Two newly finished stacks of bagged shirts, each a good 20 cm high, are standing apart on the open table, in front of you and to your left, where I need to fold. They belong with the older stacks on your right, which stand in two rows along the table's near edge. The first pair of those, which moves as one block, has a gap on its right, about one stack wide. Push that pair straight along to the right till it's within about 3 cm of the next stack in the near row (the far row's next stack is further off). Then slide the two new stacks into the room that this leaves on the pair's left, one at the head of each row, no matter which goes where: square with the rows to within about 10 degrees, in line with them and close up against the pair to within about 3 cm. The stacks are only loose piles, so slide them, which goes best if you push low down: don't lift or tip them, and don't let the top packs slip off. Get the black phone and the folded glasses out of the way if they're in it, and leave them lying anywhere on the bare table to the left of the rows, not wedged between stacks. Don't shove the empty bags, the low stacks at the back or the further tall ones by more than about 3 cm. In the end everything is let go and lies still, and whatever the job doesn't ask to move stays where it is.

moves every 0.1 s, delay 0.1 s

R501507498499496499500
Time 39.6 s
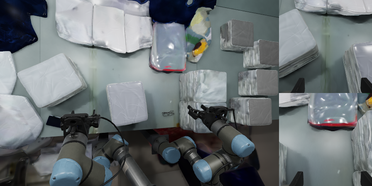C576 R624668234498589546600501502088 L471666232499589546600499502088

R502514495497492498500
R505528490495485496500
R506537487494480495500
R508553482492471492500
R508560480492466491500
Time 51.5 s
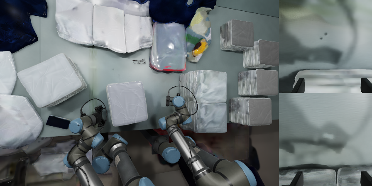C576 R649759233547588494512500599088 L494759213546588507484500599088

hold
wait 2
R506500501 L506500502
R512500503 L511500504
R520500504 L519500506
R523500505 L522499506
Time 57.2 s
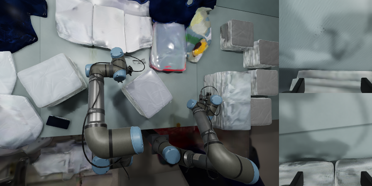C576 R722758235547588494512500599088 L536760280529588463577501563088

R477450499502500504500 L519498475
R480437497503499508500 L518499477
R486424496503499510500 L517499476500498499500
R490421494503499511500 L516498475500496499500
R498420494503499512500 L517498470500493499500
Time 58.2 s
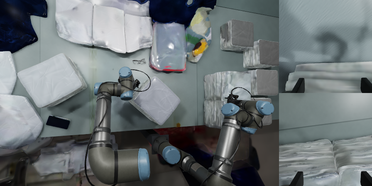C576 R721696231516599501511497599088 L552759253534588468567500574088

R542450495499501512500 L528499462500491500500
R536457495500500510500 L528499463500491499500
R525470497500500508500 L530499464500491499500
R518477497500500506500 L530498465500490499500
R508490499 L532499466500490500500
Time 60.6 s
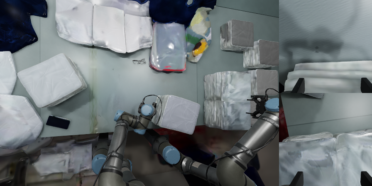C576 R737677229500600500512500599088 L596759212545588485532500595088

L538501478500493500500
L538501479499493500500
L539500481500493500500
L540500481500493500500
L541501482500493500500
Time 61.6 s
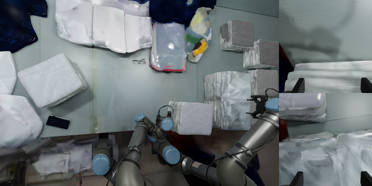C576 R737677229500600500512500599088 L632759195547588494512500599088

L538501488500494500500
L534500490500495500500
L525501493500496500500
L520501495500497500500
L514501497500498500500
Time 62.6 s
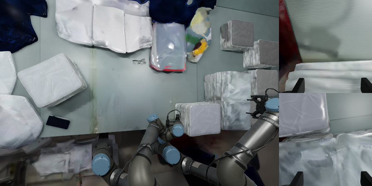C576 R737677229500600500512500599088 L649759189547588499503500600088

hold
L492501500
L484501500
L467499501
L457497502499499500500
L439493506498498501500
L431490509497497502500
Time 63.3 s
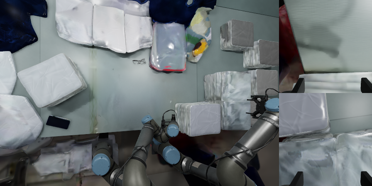C576 R737677229500600500512500599088 L634758190547588498502502600088

L423487512496496502500
L423487513496496502500
L421488514495495502500
L421488514496496503500
L421488513496495503500
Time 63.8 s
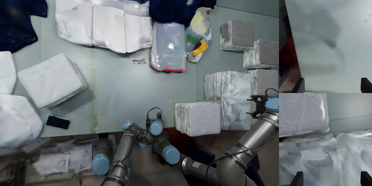C576 R737677229500600500512500599088 L599753196544590495495508600088

L421489513496496502500
L421490513496495502500
L421491513496495502500
L420492512497495502500
L420493512497495502500
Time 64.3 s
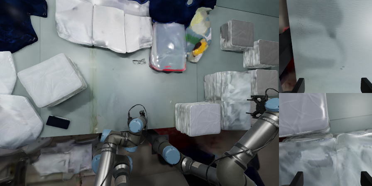C576 R737677229500600500512500599087 L563748202541591492487514598088

L419494510497495502500
L420495509497495502500
L419498506498495501500
L419499505499495501500
L419500502499494501500
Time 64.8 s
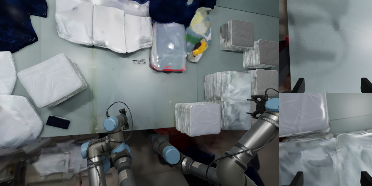C576 R737677229500600500512500599087 L527747206540591492479517596088

L419500500499494501500
L419501497501494500500
L419502494502494499500
L420503490502493499500
L420503487502493499500
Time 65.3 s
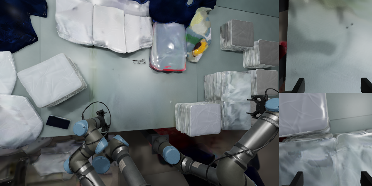C576 R737677229500600500512500599087 L491747205541591497470516594088

L420504485503493499500
L421504484504493498500
L421505484504492497500
L421505484504492497500
L421506487504492497500
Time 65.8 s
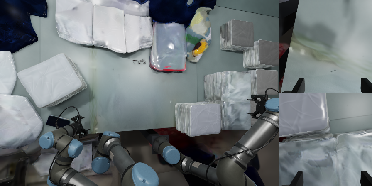C576 R737677229500600500512500599087 L455749198543590508460512591088

L421506490505493498500
L420506497505493498500
L420506502505494497500
L421506514504495497500
L424506522504496498500
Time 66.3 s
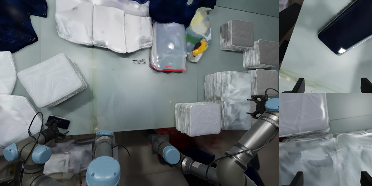C576 R737677229500600500512500599087 L419752198546587519451507587088

L430505536503497500500
L434505543503497500500
L442505553
L445505557502499501500
L452505563501501502500
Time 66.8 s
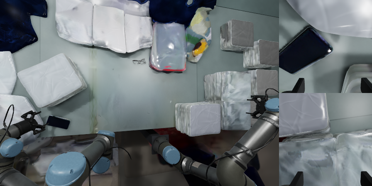C576 R737677229500600500512500599087 L389754218545586524448503585088

L454506565
L459506568500502502500
L463507568
L473508561500502502500
L479509552
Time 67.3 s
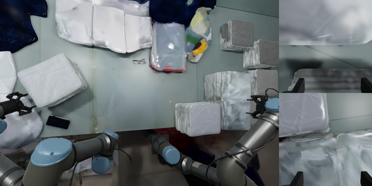C576 R737677229500600500512500599087 L371756248542587524450501586088

L491509536499501501500
L496509527499501501500
L501507512
L500504505
hold
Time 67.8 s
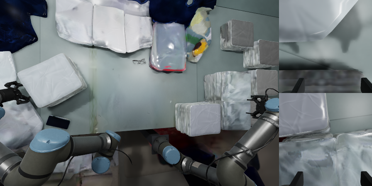C576 R737677229500600500512500599087 L369759259541588523451500587088

hold
L505501503
L511501506
L520500512
L524498515
L525498517501501500500
L523498516501503500500
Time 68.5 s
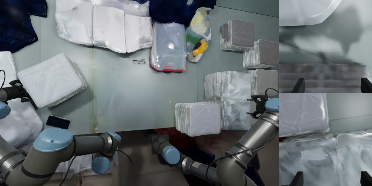C576 R737677229500600500512500599087 L377760263541588522451501587088

L523498519501505500500
L525498522500507500500
L531498526500510500500
L536499528500511500500
L541500528500512500500
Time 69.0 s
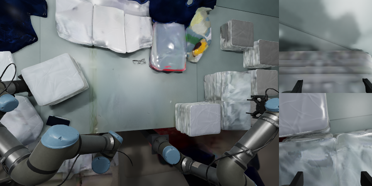C576 R737677229500600500512500599087 L389759273544588518462500592088

L541501527500511500500
L543501526500512500500
L543501524500512500500
L545500522500512500500
L545500520500511500500
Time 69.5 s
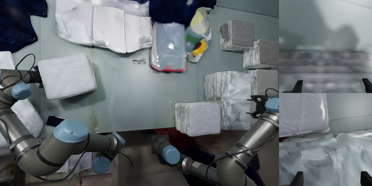C576 R737677229500600500512500599087 L407759284546588510479500598088

L546500517500511500500
L547499514500511499500
L548498512500510500500
L549498510500509500500
L550499508500508500500
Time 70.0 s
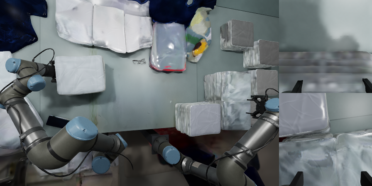C576 R737677229500600500512500599087 L428760291547588502494500600088

L549499506500508500500
L549498504500508500500
L550498502500508500500
L549498499500507500500
L549499498500506500500
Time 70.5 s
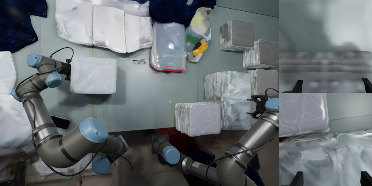C576 R737677229500600500512500599087 L450760292547588496507501600088

L549498496500505500500
L550498495500504500500
L550498492500503500500
L549498491501503500500
L548498490
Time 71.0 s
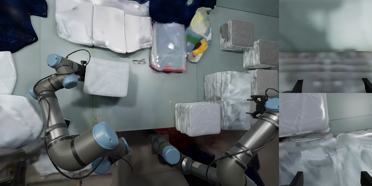C576 R737677229500600500512500599087 L471760289546588493513501599088

L548498489500502499500
L548499488
L548499487
L542499488
L537498489
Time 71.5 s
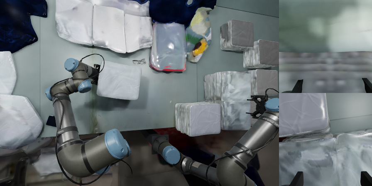C576 R737677229500600500512500599087 L492760284547588492514501599088

L527498491
L523498492
L513499496
L507499498
L502499500
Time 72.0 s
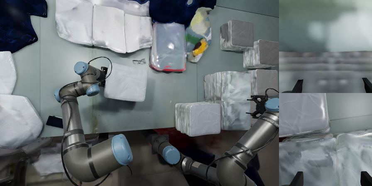C576 R737677229500600500512500599087 L500759281547588492514501599088

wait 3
L507498498501499500500
L512498496
L524499492
L529500490500499500500
L539500486500497500500
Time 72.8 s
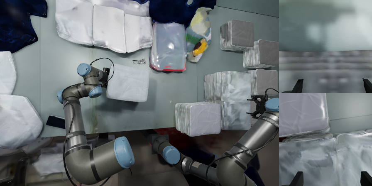C576 R737677229500600500512500599087 L507759278547588494513500599088

L541500486500496500500
L545500486500495500500
L545500488500496500500
L545500489500496500500
L546500490500496500500
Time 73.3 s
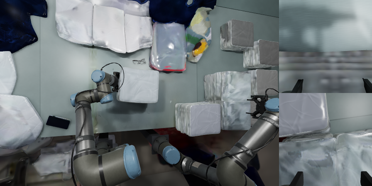C576 R737677229500600500512500599087 L527759273547588497507500600088

L546500492500496500500
L547500494500496500500
L546500497500497500500
L546500498499497500500
L546501500
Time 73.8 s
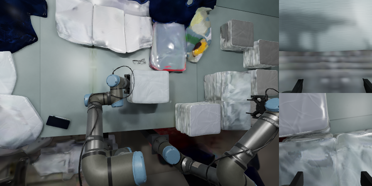C576 R737677229500600500512500599087 L547759270547588499501500600088

L547501502
L547501504
L547501504
L546501504
L546501502
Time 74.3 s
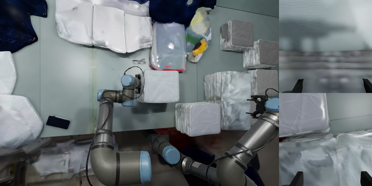C576 R737677229500600500512500599087 L569759271547588499500501600088

L546501502
L547501501
L546502501
L546501501
L546501501
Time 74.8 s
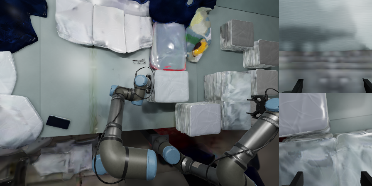C576 R737677229500600500512500599087 L589759271547588499500501600088

L547501502
L547502501
L547502501
L546502501
L546501502
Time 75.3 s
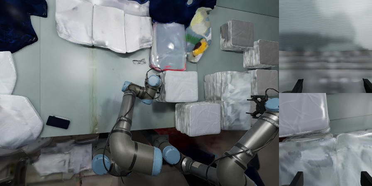C576 R737677229500600500512500599087 L611759271547588499500501600088

L546501502
L546501501
L546502501
L547502501
L547502501
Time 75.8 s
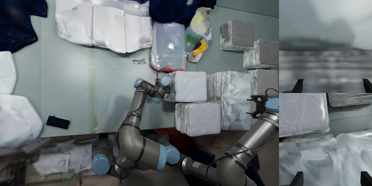C576 R737677229500600500512500599087 L632758272547588499500501600088

L546503501
L545502501
L544502501
L539502500
L533503500
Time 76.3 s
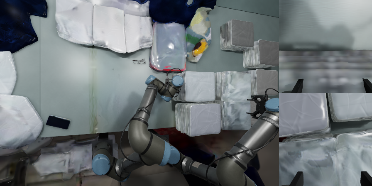C576 R737677229500600500512500599087 L652758272547588499500501600088

L523503501
L518502501
L513502501
L512502500
L507503500
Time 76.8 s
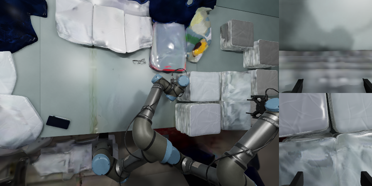C576 R737677229500600500512500599087 L660758272547588499500501600088

L503502500
L502502500
L501502500
L501502500
L501502499
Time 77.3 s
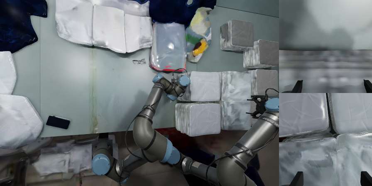C576 R737677229500600500512500599087 L661759272547588499500501600088

L501502499
L501502500
L493502500
L484502499
L466502499
L455499501
L446499485
L444499468
L461499443
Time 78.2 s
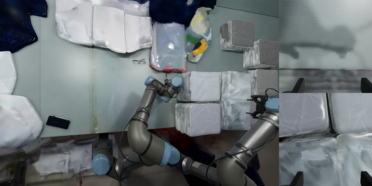C576 R737677229500600500512500599087 L641760266547588499500501600088

L480498431
L497499421
L498500420501501500500
L500500420
L500500421
